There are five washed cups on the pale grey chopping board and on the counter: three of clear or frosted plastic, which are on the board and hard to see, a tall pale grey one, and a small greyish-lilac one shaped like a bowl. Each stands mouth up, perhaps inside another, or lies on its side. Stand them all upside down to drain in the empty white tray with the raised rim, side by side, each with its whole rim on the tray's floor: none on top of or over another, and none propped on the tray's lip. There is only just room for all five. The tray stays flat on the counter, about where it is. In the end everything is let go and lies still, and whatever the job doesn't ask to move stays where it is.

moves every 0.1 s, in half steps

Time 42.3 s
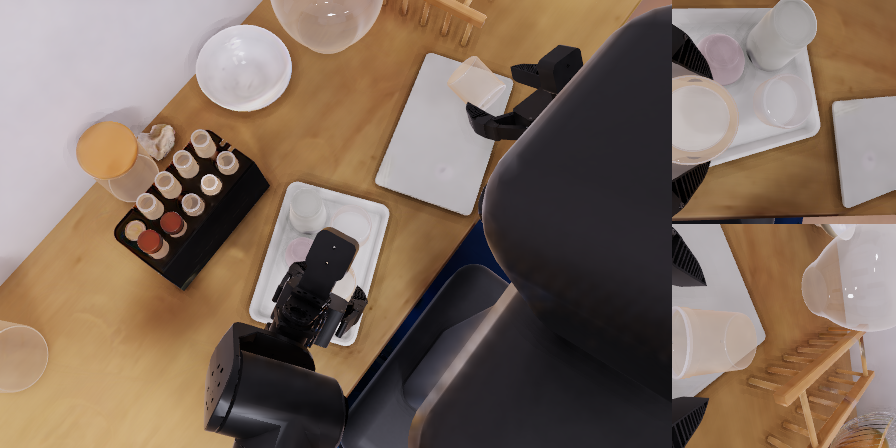C575 R560725363448558563577500564089e652631326 L502725288524587544588501452064e476653183

R491532514 L504534499
R495516507500500500460 L501516501500500500515
R498506504500500500460e501508489 L503506500500500500515
R500502500500500500465e502504490 L501498501500500500512
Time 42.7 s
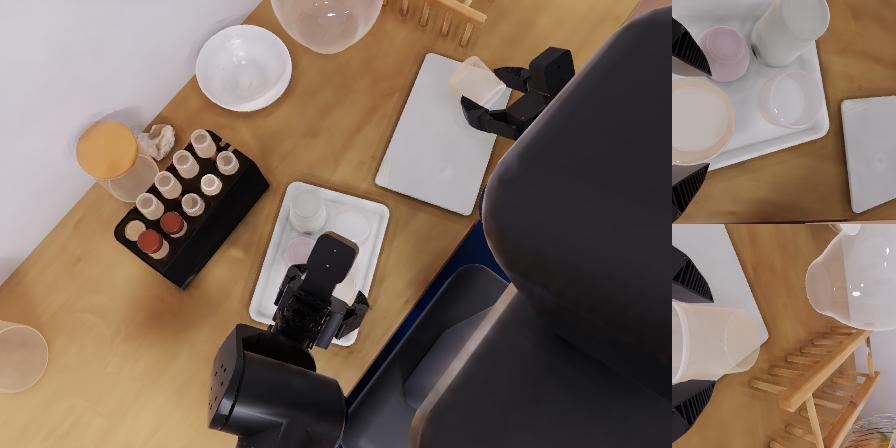C575 R559729365448558563577500564065e650635324 L502729287523587543588500452074e477653183

R500502500500500500482 L503498503500500500506
R500500500500500500486 L503498503
R500500500500500500486 L503498503
R500500500500500500486
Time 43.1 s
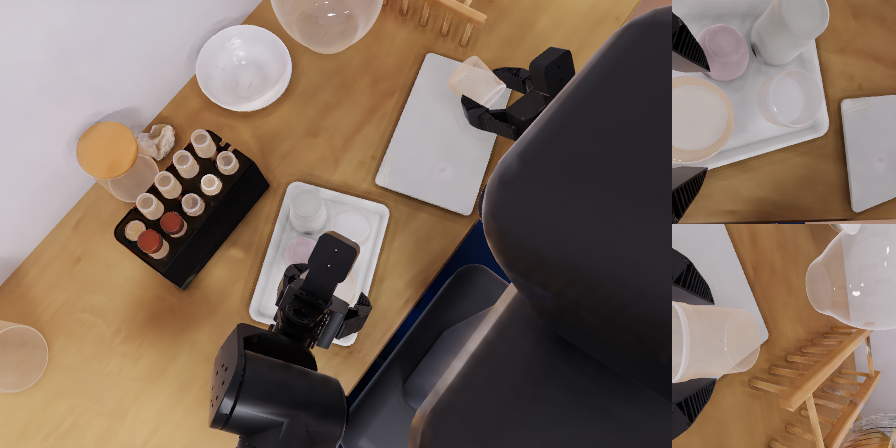C575 R559729365448558563577500564064e650634324 L503729287524587543588500452078e477653183

hold
R499476499 L501482501
R497452497499498501490 L500466500
R473424473483484507490 L496440504504502496500
R454412448469470514490 L490424504509506492500
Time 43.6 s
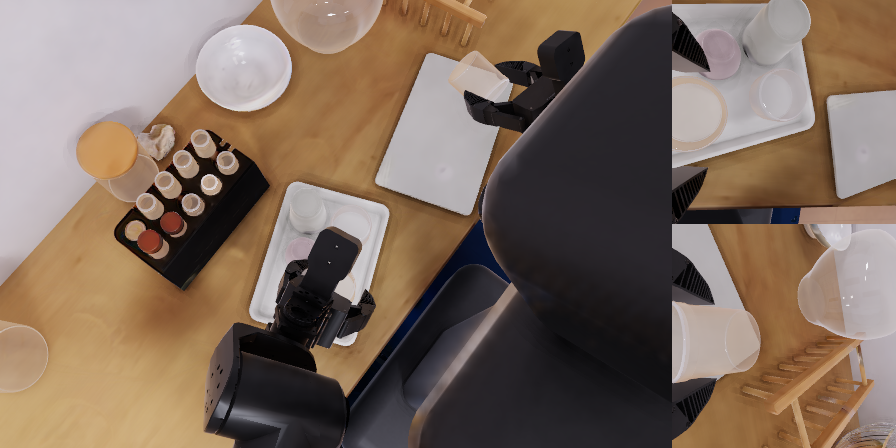C575 R556719362442561554572508568064e651624332 L504721288527586544587499450078e475651182

R435412432465458518490 L483416507522514486500
R435426424459456517490e461398604 L480416510532520479500
R434436422459454517490e461418577 L473428503533520476500
R435440424461456519490 L473436503531520478500
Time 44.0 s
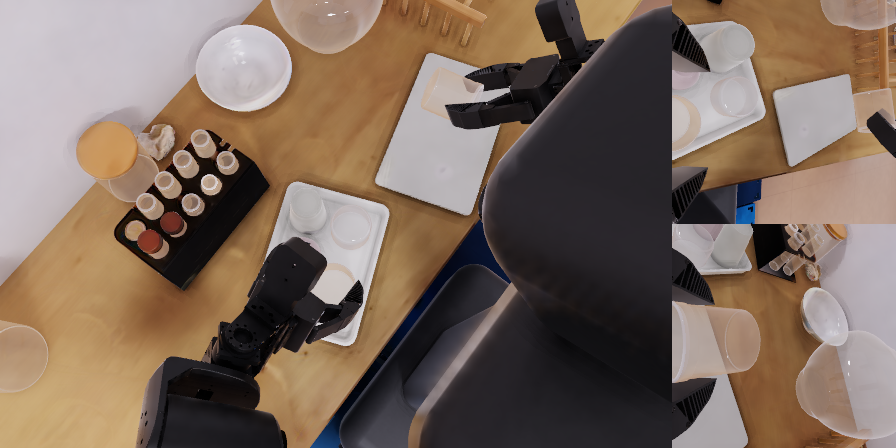C575 R543704346423562514545538581064e646606351 L502703290547568556578498437078e471641173

R439446426459456517490 L473442503531520478507
R437446432459458517490 L474442504533520476507e508500491
R433446436462458520490 L473446503533520476506e512518505
R434450435463456519490 L476446506533520474500
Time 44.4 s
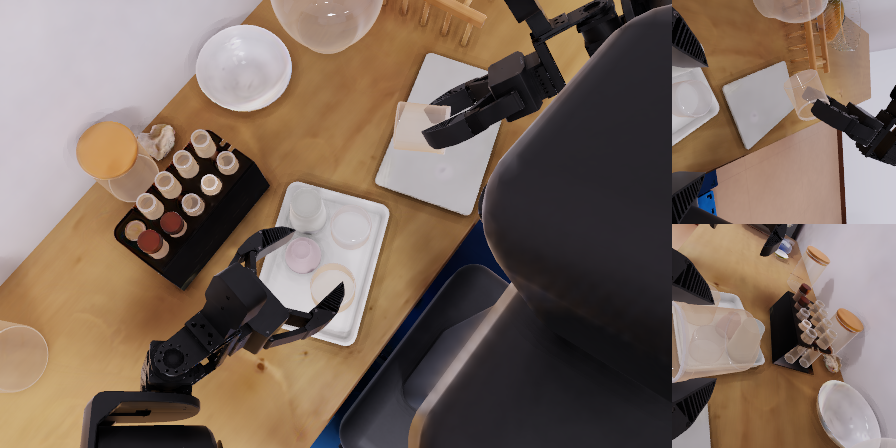C575 R530694330418549470513567573064e640603357 L499690290568543560566502425085e472641172

R437454435462456518490 L475446508533520474500
R436452434462456518490 L472444511534518475500
R437456432462456518490 L472444511533518476500
R437456432461456519490 L475446511533520476500
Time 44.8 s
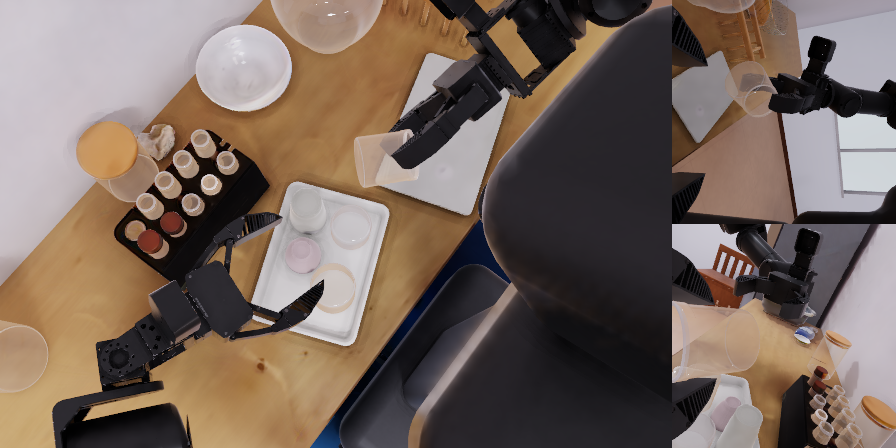C575 R517683315428523434483585549064e616605371 L496678291583515554554510416085e474649181

R440460433462456518490 L477446513534520478500
R440460433462456518490 L478450511531516478500
R447464440467462514490 L481460509524514482500
R455472449472468511490 L484468506519512486500
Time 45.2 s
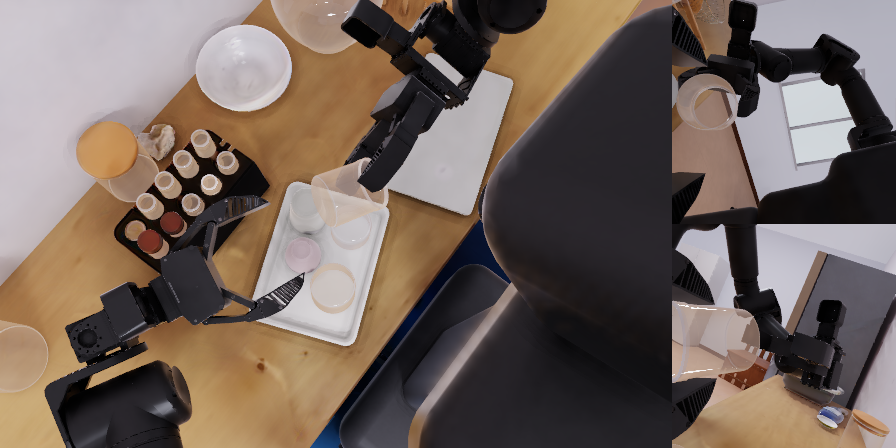C575 R506674302450495414462591517064e588609376 L493668293589492544545520413085e475656193

R467480465480478510490 L487476506515508490500
R476486476485484508490 L491484505512506492500
R489496488493492501490 L494492502504502496500
R495500497 L496496504
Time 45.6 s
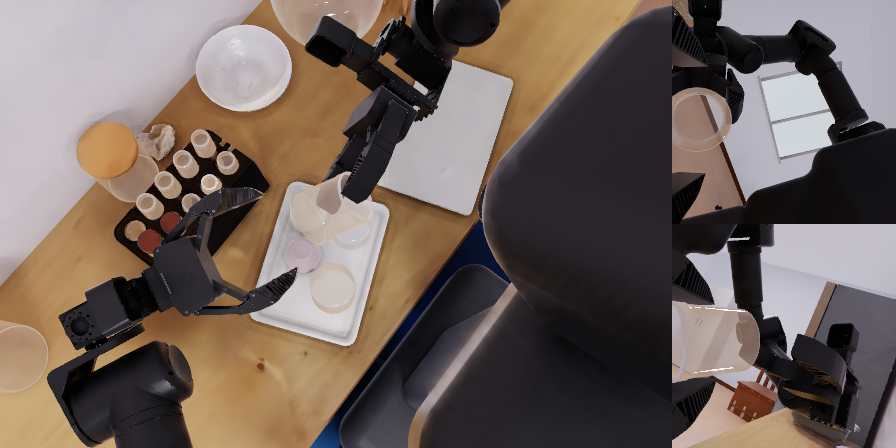C575 R503672298459486410458590505064e578613375 L492665293590485540542524413085e476658199

hold
hold
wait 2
L515506508503500500500
L534512518504500502500
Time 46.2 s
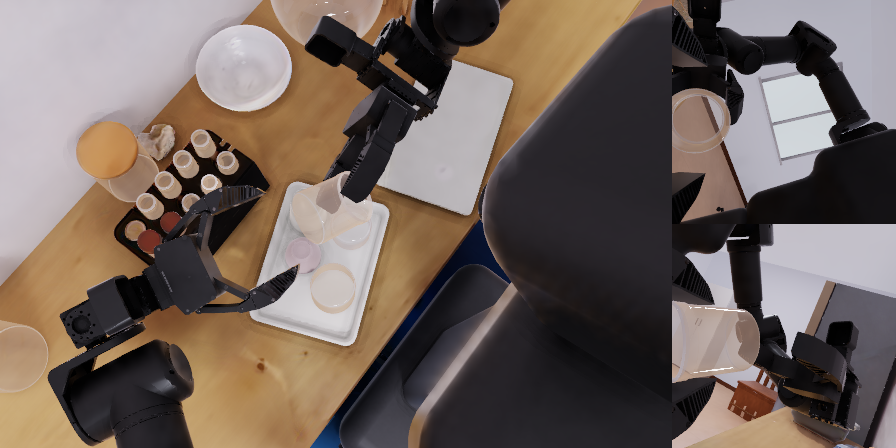C575 R502672298459486410458591505064e578613375 L493666295590485540543525413085e477659199

L547518523
L545518521
L534514518
L525510513e498500507
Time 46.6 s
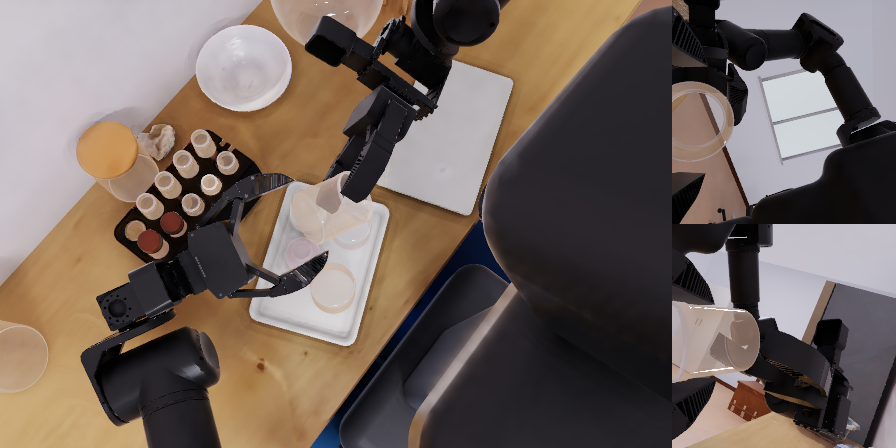C575 R502672298459486410458591505064e578613375 L501669299590485540543525413085e479661202

L512508505501500499463e494496502
L504504499500500500463
L500502500500500500467
L500502500500500500482
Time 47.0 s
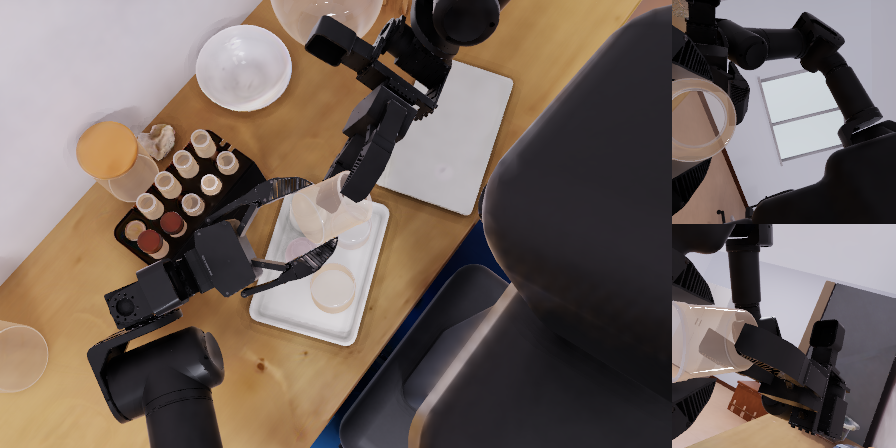C575 R502672298459486410458591505064e578613375 L502669299590485540543526413063e478661202

L500502500500500500486
L500500500500500500485
L500500500500500500485
R501500499500500500523
R501500499500500500523
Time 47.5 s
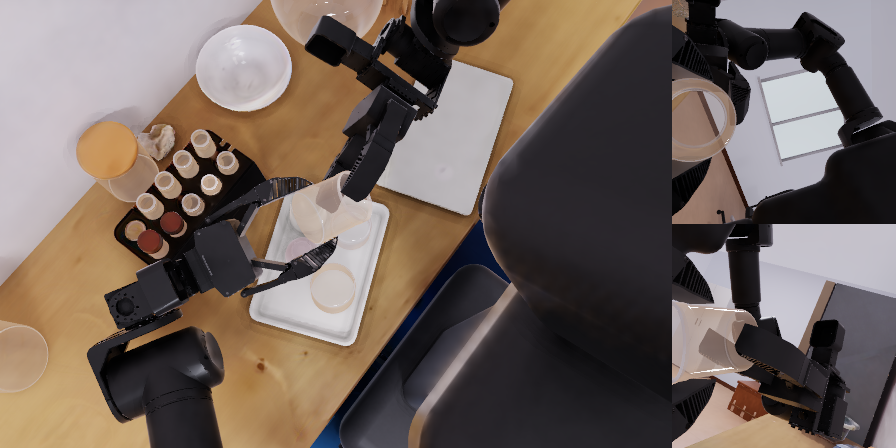C575 R502672298459486410458591505071e578613375 L502669299590485540543526413063e478661202

R500500500500500500520
R500500500500500500509
hold
hold
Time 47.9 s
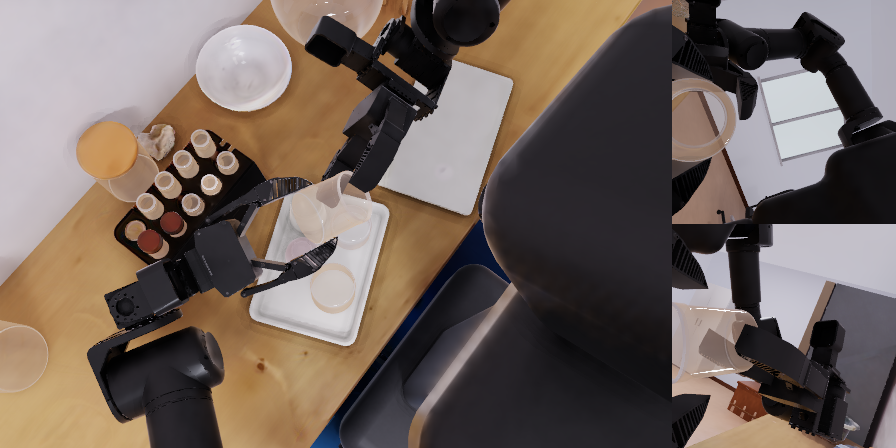C575 R502672298459486410458591505086e578613375 L502669299590485540543526413063e478660201

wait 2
R516506518 L481492488
R532514536 L461486474499500501490
R558518569 L443502465482488516490
R578514588 L440522462467480529490
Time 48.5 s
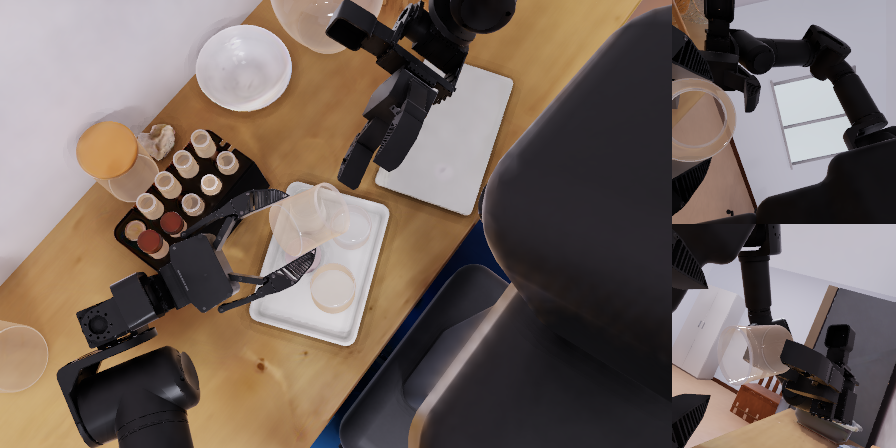C575 R511673307460485410457590504086e584612375 L494670294589495546546521414063e474655194

R590510605 L456540462458476537490
R593502608 L476550473457476538490
R593498610 L490554477457478538490
R591496609 L493556480457478538490
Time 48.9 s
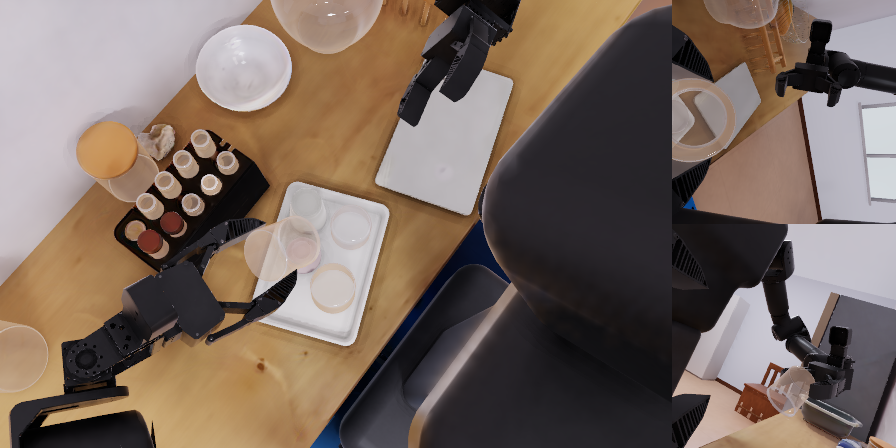C575 R531673328460485410458590504086e598608376 L487681290575535557558508419063e467640177

R579496595e559494491 L497556481455476537490
R569498583e547498490 L500558482455476537490
R546498561 L503562482458478537490e496484490
R533500543 L501562486458478537490e499512511
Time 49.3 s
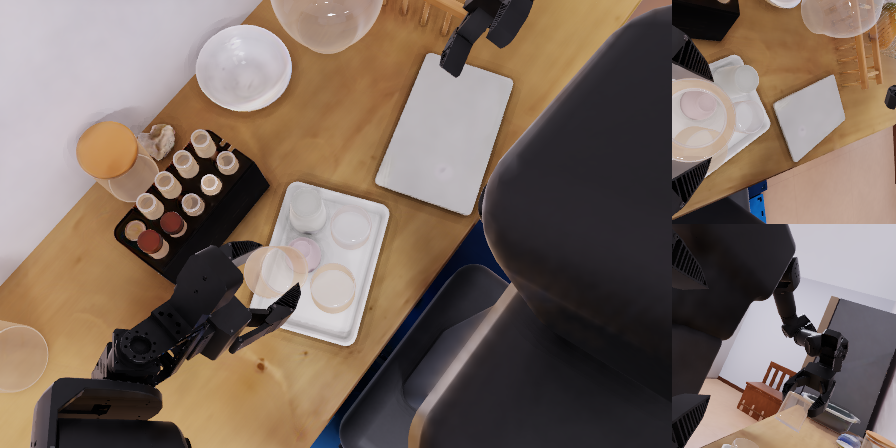C575 R543672343459486410458590505086e606607375 L485696286549571551571501430063e465633172

R517500519 L502560490463480530490
R507502507 L506556495470484527490
L506550498482490516490
L508542501491496508490
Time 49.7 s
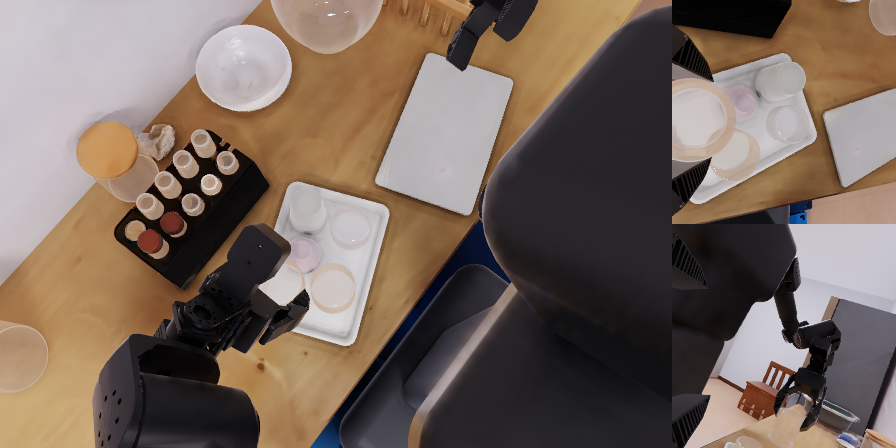C575 R545672345459486410458591505086e607607374 L485707285532586540578500437063e465638178

L499526499496498504490
L501508499
hold
hold
L497520500
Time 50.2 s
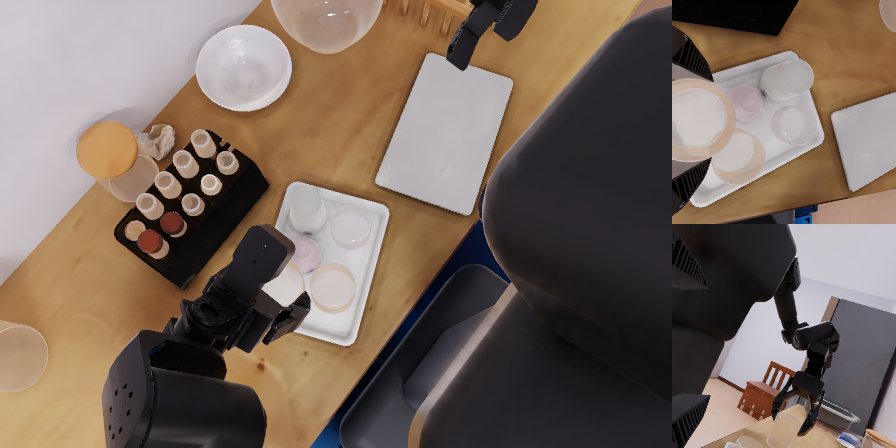C575 R545672345459486410458591505086e607607374 L485709285531586540578501437063e465640179

L496540498
L500562494
L503572495
L504566496
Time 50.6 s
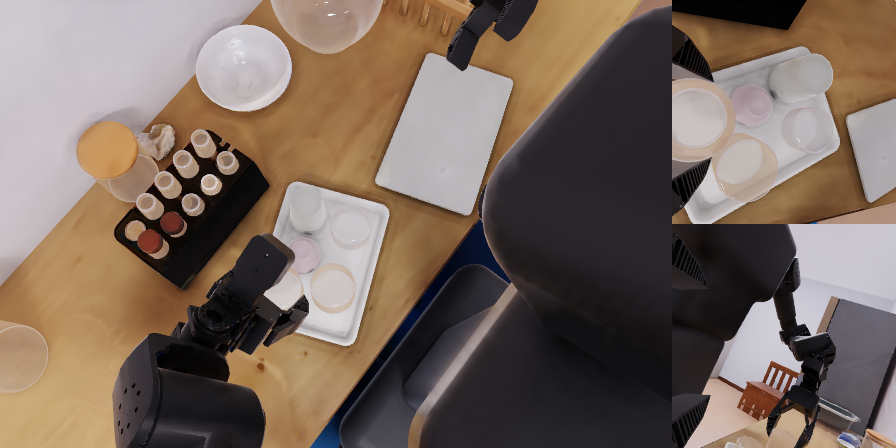C575 R545672345459486410458591505086e607607374 L484721285531586540578501437063e467642180

L504556496
L503540497
L502530496
L501514499497500500514
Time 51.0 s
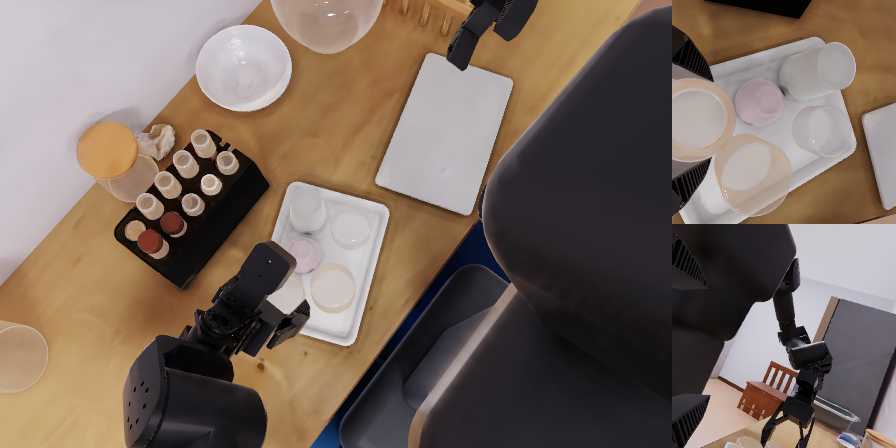C575 R545672345459486410458591505086e607607374 L484728284531587539578500438064e469645181

L503506500497500500511
L501500501500500500509
hold
hold
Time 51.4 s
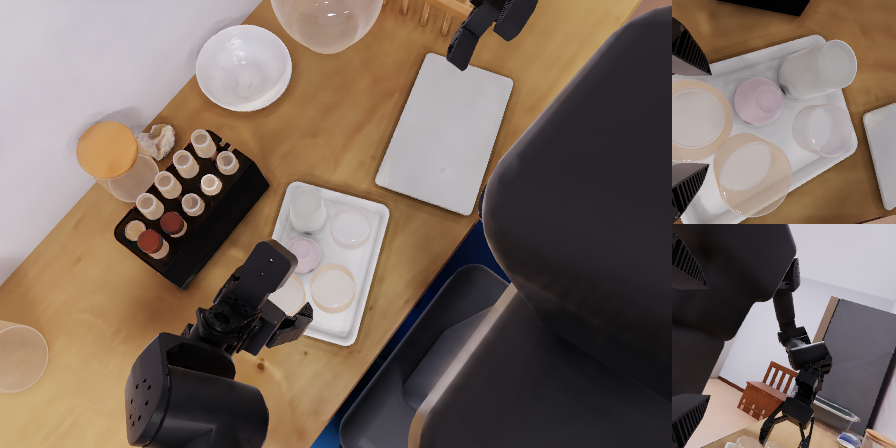C575 R545672345459486410458591505086e607607374 L485728285531587539578500437073e469645181

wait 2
L501480499
L500458500
L499422499
L493396498
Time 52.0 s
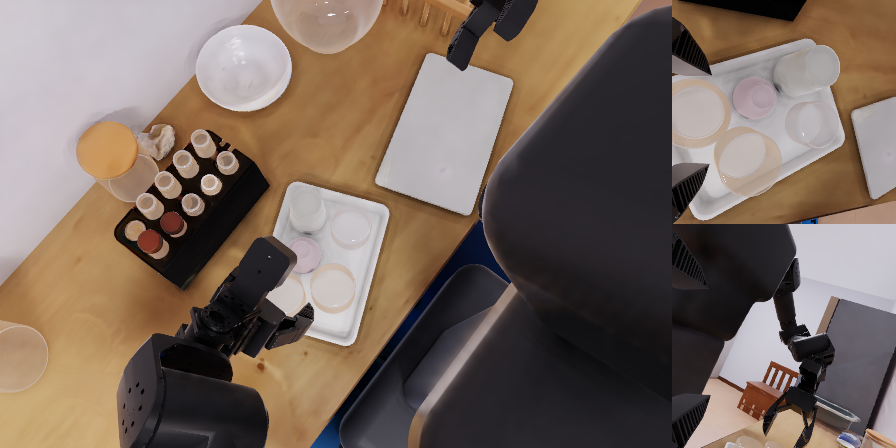C575 R545672345459486410458591505086e607607374 L485718283532587538578499438073e467642179

L490394495
L489406491e491474481
L491432490501500501521e497482484
L493454493501500501521
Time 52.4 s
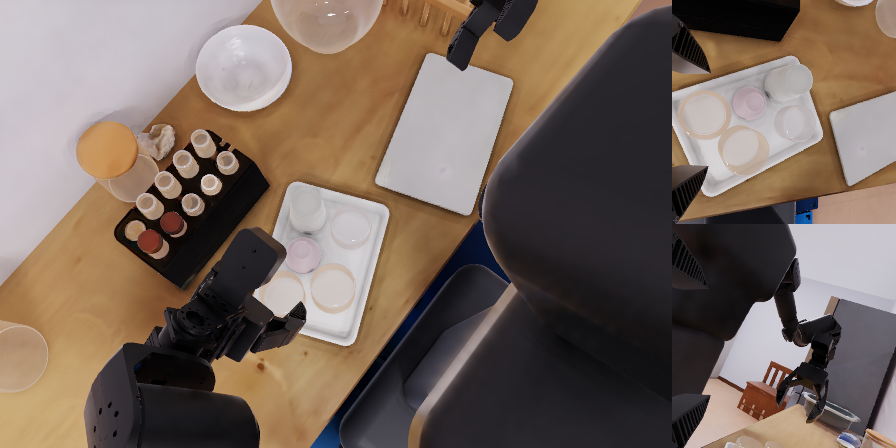C575 R545672345459486410458591505086e607607374 L483701281531587539578500438081e465637176

L499478496500500500517
L497492500500500500508
hold
hold
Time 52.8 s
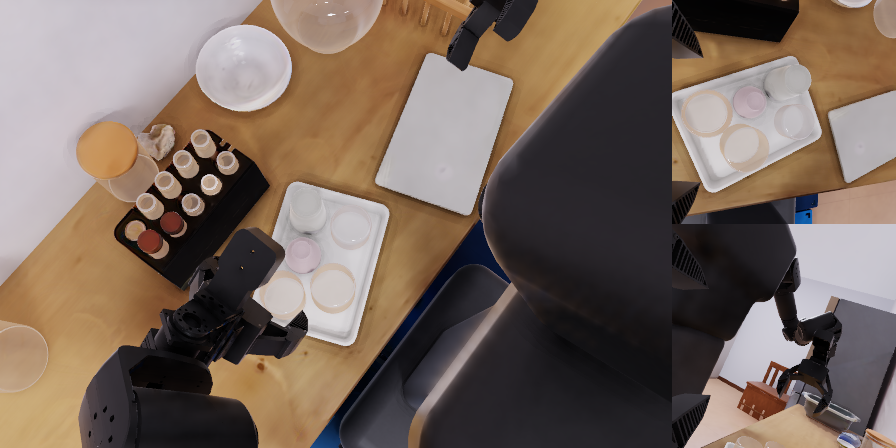C575 R545672345459486410458591505086e607607374 L483700281531587539578500438095e465636176

hold
hold
hold
hold
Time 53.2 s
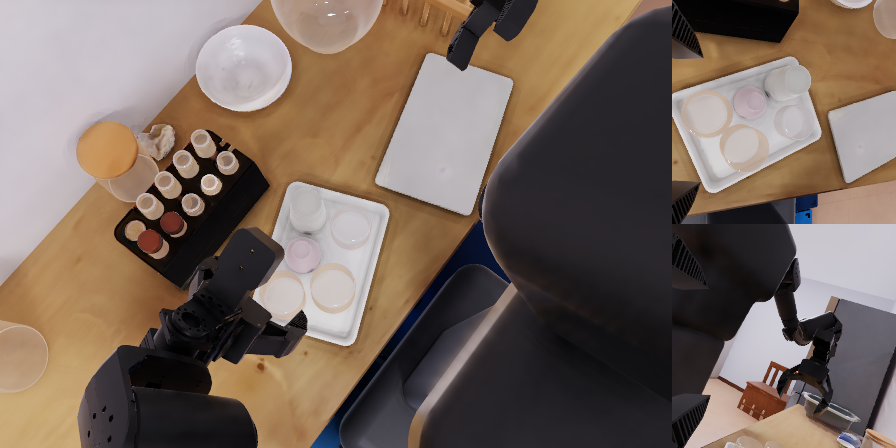C575 R545672345459486410458591505086e607607374 L483700281531587539578500438094e464636176

hold
hold
hold
hold
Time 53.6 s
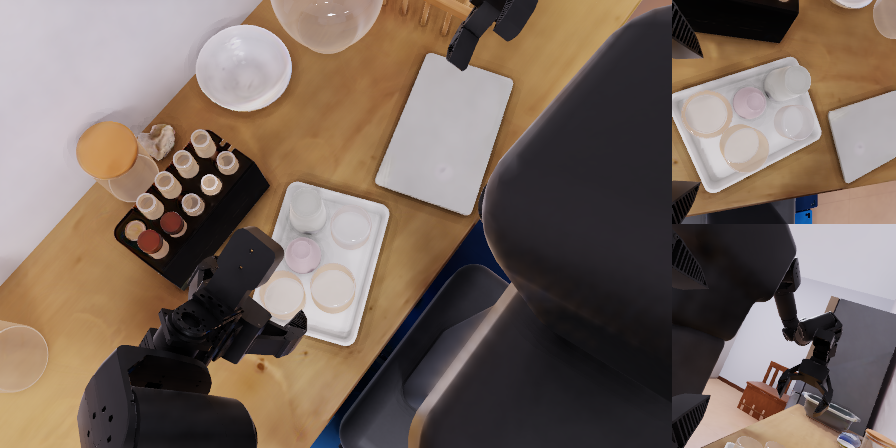C575 R545672345459486410458591505086e607607374 L483700281531587539578500438094e464636176

hold
hold
hold
hold
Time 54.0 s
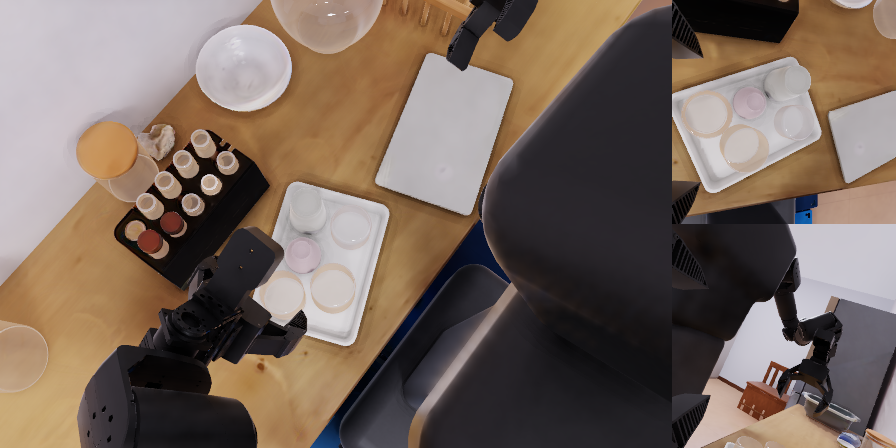C575 R545672345459486410458591505086e607607374 L483700281531587539578500438094e464636176

done
